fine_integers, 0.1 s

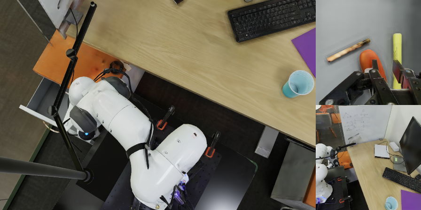R 499 -74 371, 40 -31 -86, 7 -93 36, 31. Camera -2 66 2156, 11 -19 -98, -87 -49 0
49851,-7407,37133,27272,2106,5527,3081

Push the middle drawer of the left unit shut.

49982,-7467,37340,27192,2135,5527,3094
